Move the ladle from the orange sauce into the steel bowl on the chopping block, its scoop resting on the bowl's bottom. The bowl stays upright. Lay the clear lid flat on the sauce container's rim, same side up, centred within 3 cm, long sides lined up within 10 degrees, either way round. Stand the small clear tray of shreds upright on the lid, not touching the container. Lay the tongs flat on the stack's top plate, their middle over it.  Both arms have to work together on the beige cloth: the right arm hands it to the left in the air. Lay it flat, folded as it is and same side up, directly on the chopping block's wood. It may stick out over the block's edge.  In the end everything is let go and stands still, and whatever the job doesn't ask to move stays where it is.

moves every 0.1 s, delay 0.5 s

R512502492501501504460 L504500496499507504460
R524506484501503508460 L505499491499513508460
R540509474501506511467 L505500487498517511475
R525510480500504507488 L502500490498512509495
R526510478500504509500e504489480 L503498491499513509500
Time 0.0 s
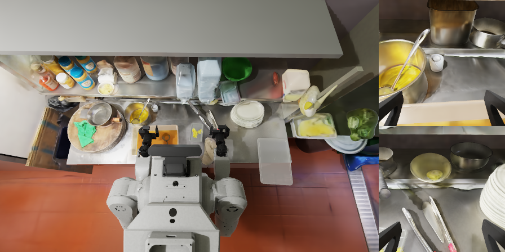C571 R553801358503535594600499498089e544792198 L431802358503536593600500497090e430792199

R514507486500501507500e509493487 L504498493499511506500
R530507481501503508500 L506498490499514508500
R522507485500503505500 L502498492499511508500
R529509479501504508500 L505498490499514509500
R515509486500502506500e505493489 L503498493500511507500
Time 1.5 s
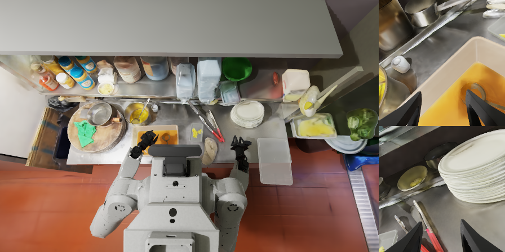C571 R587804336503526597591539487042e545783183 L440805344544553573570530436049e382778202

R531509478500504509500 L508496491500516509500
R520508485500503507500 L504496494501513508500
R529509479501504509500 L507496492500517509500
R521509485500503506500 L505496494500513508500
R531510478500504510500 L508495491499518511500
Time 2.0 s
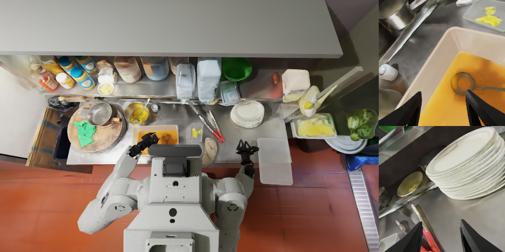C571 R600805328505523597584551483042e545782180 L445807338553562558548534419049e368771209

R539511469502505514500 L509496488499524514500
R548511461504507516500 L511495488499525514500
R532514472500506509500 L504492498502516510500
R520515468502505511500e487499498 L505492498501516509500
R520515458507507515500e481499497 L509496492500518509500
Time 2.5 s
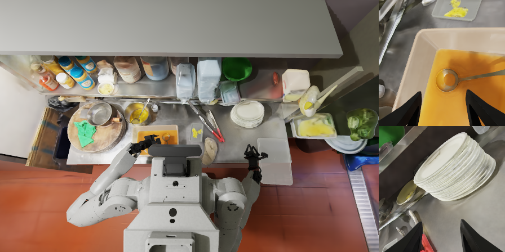C571 R611808320507521597575563481042e545781179 L447807333556571542520537410049e356764220

R520514466504507511500 L508496493499515507500
R517520459503508510500 L504492500502514508500
R515517450508509514500 L506494496501517510500
R521520437510512517500 L511495490499520511500
R523530431507513518500 L511492494501520510500
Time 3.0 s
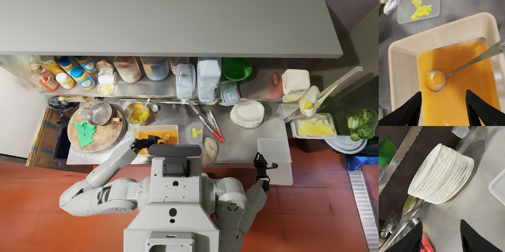C571 R627811304511513598557580483042e543779177 L453809324553583517480532407049e349759236

R521526433508512517500 L511492496501520510500
R521523435508512517500 L512493495500520510500
R520522437509511517500 L513493495500520509500
R520522438509511516500 L513494495501520509500
R516520449506509513500 L512495495501519509500
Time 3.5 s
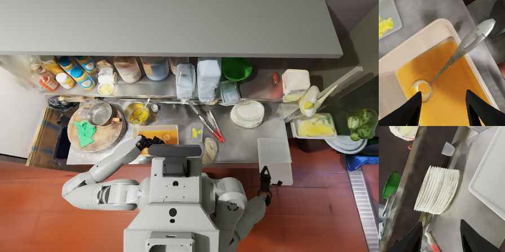C571 R637820278526505596533593486042e536778176 L455809318540591501448523418049e350761248

R513515460505507510500 L513495494500519509500e512503539
R506508479503504506500e506493492 L512495495500517508500e509497542
R503503493e507492491 L508495496500518510500e510495543
L506495498500518510500e511496541
R502499498 L509495499500516508500e513497538
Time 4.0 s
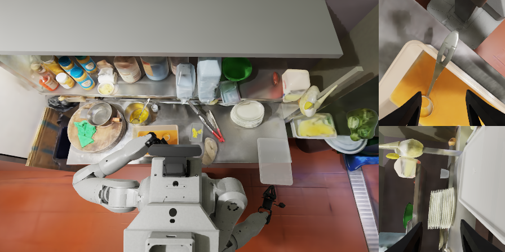C571 R647830249543500590505600498042e533776174 L459809311520597486419508442049e357766262

R501499498 L509494500501513506500
L507494503502509504500
Re504496496 L504496504501505502500e501490521
Re504497496 L501497504e499492513
L499496507
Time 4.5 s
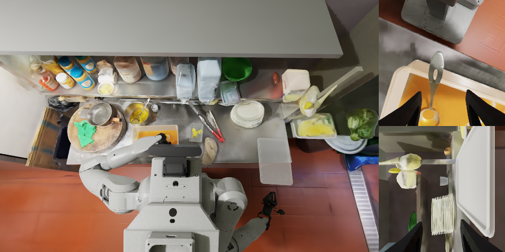C571 R648832244546500589500600500042e534775172 L463809305501598479406494467049e361766276

L500497505
L501498502
L501498502
L501498502
hold
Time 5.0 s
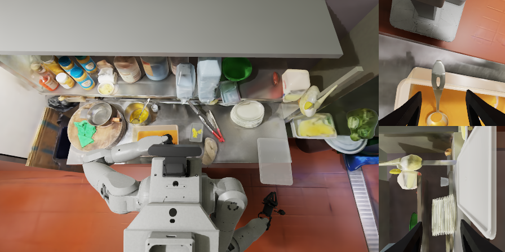C571 R649831243546500589500600500042e534774171 L464808305495598479403490476049e364765285

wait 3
R502508503 L500506499
R504516506 L500511499
R508527511 L500519497500501500500e495490507
R508533517 L500525495e495488510
R509535521 L498525498500502501500
R510533520 L498522505
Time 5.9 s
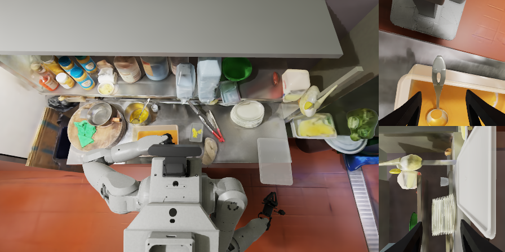C571 R648831243546499589500600501042e536775172 L465808306495598480404490475049e364764286

R512526520 L499521499500502500500e499495507
R513520521 L500518495e499492510
R512510523 L498508499
R512504525 L499499508
R510502521 L500499503
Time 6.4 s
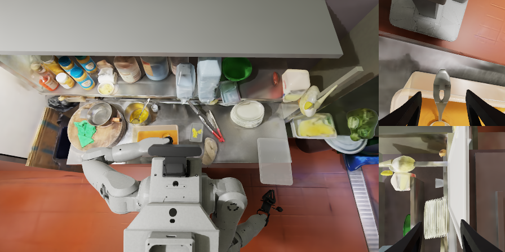C571 R652846248547499588500600501042e543780179 L465819306496598481403491476049e363762287

R508502518 Le499490512
R504502510 Le499490512
R501502504 L498498503
R500501502 L499498505
L499502497
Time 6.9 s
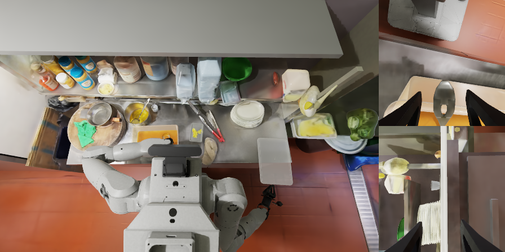C571 R658851258547499589500600502042e550785186 L465824304495598480403491478049e363760289

L499503495
hold
hold
hold
hold
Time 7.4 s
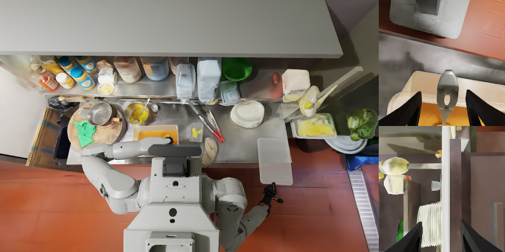C571 R659852260546499589500600501042e551786188 L466823305496598481403492478049e363758292

hold
hold
hold
hold
R500501501500501500460 L500500500500500500460
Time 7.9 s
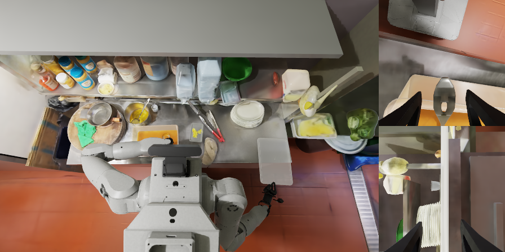C571 R659852260546499589500600501042e551786188 L465824304495598481403491478049e363758292

R500503502500501500460 L500500500500500500460
R500502502500500500473 L500500500500500500465
R501500501500500499493 L500500500500500500478e500496506
R501500500500500499493 L500500500500500500478e500496506
R500501499499500500493 L500499500500500500479
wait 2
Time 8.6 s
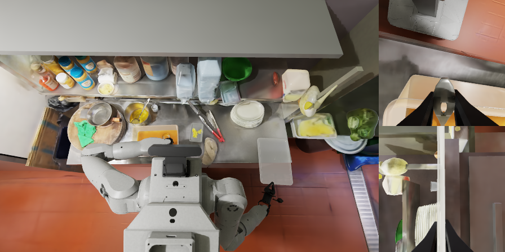C571 R659853261547499588500600501009e551787188 L465824304495598480403491478022e362758292

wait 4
R498492502500499500493 L496490501503499500490
R496484504500498500493 L491480501505498500490
R486471505501492500493 L483467502508498499490
R477463504502487500493 L476459505510497499490e471466493
R464457500502478499493 L468459508512500499490e464457486
R456455499502472499493 L463461512513503498490
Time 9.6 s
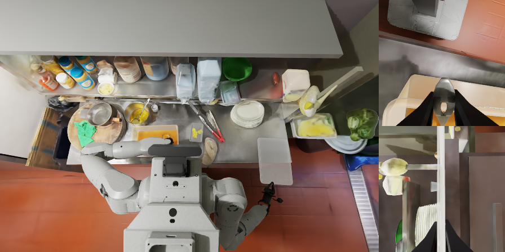C571 R659852261547500588500600501009e551786187 L465823304495598481403491477022e360755292

R451455501502468500493e528460458 L458470510512506498490
R451456505502467500493 L454474507511507499490e461452456
R451459516503466500493 L451477508511508499490e462449449
R452463525502467501493 L447477510511509500490e464445442
R453466535502470501493 L441479510510509501490e467441436
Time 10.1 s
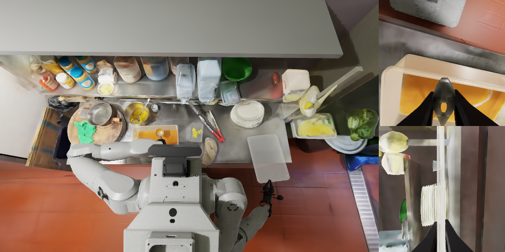C571 R644839265520502598500600498009e552777177 L454806307498600498403498475022e349742287

R452467539503471502493 L435481510510509502490e471437430
R451473539503475502493 L425485510508509504490e475434426
R450477539503478502493e539491511 L416488511507508506490e480432423
R448480539503483502493e531496513 L404492513506508508490e485430422
R445484538502485503493 L395496512504507509490e491430423
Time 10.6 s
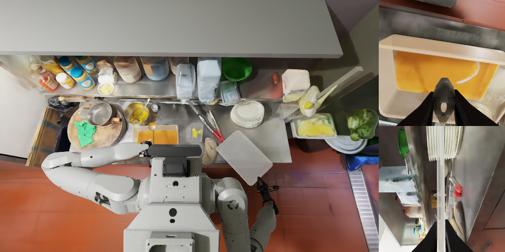C571 R618824273464504593502600497009e568763165 L437798309501599510401503485022e336724270

R447482539503486503493 L387499511503507511490e496431427
R446482540504487504493e522509523 L381501509503506512490e500434433
R445483541503487503493e528507526 L381501507502506513490e504438441
R447482540503487503493 L383500507502505513490e506445451
R447481537503489503493 L388500506501505513490e507453462
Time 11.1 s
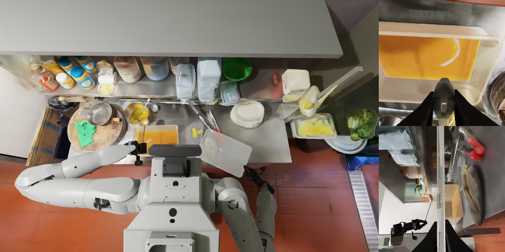C571 R592818291433505574504600497009e584760170 L417795314501598519400502495022e329706251

R444481534503491504493e515514530 L398501505501504511490e507462473
R437486525503492505493e515510526 L415501504501502510490
R438488522502492503493 L435502504500502507490
R440489521502493502493 L451503509500504504490
R438484522503495505493e498519526 L451501512500505505490
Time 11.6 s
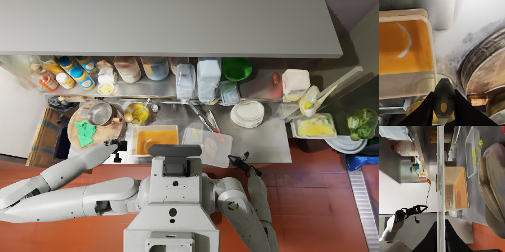C571 R565815309419505559505600498009e592766180 L378796320491596525401490505022e329688233

R435484520503495506493e502517529 L453501514500506505490e500493509
R437488517502494504493 L459502515499507503490e499494512
R442487522502495503493 L463505515498509503490
R438485523503495504493e489523536 L465507514497509503490
R436486519502495505493e494520539 L471506517498509502490
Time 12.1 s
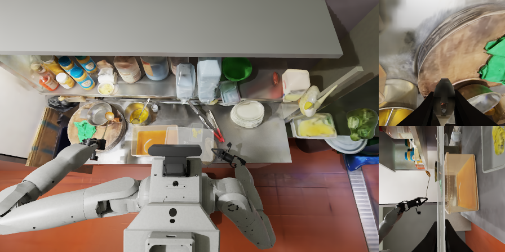C571 R533815319413504549503600498009e592774192 L345797325482594528403478511022e330679227

R443489518502494504493 L474503521498509501490
R457494520502496503493 L473502521498509502490
R460496518502497504493e489515533 L472503519498509502490
R467498509501497504493e499508528 L473505518498509502490
R477497506501497503493 L473505519498509502490e498509518
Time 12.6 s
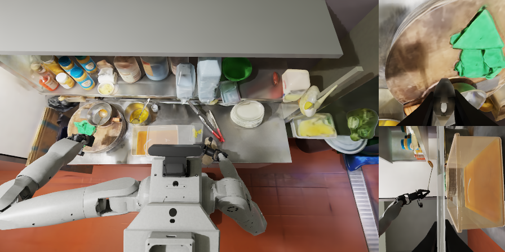C571 R500815325408503539503600498009e587784205 L327798332482594528407474527022e330679232

R495494510501500503493 L474504520498509501490e498509518
R499492506501500503493e510498512 L473506518497510501490
R499491500501499504493e514496511 L469509514497509503490
R501491500501499503493 L476509513498507501490
R502492503 L481506515499507500490
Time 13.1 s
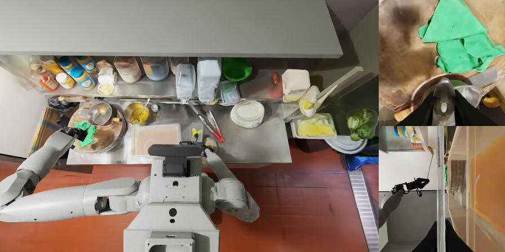C571 R482817330406503533503600499009e584790219 L314797343483594529414471543022e328684238

R499490502500500504493 L483502517499507501490
R498492500500499503493e510497509 L484502513499505501490e500502518
R499496500e513496510 L483505509498506501490e501496521
L482509506497507501490e501496523
R503500502 L479509507496507501490e501496525
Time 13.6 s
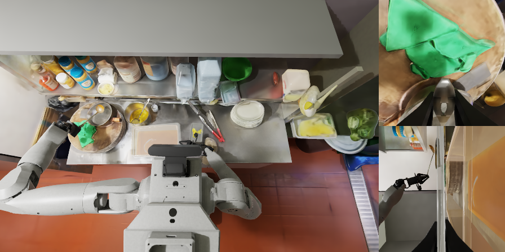C571 R483818332406503534504600500009e588790222 L302799351486595527423473557022e328690245

L479507510497508501490e502494528
R499500498 L477507511497508501490e503492532
Re508497505 L480507509497507501490e503493529
Re507497505 L483508508497507501490e502494526
L486508507497506501490e502495523
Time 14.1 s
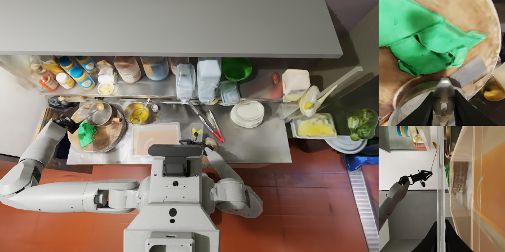C571 R483815332406501533501600500009e590789224 L299799356487595528425472560022e328692249

R501500502 L489508506497505501490e502497520
L491508504498504500490e502498517
L493508502498503500490e501499514
L495507500498502500490e501499510
L497506499
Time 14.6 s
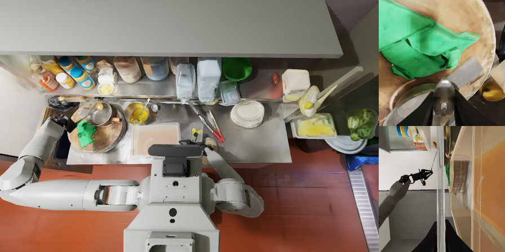C571 R482816331406501533501600500009e591789225 L296798357487595528428471563022e328690253

L498505497
L499502498
hold
hold
hold
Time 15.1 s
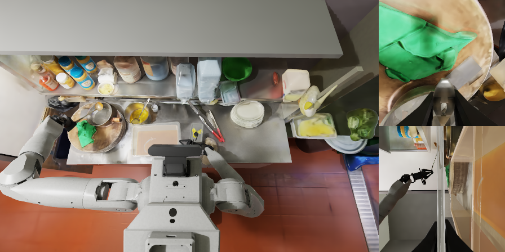C571 R482815332406501533501600500009e591788226 L294800359488595527430472566022e328690256

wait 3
R500504498 L500505499
R500508497 L500511498
R500514495500501500493 L500520495
R500518494 L501526492e501507507
R499517495 L500528489498499500490e501505508
R498514496 L500527490
R499510498 L500521494
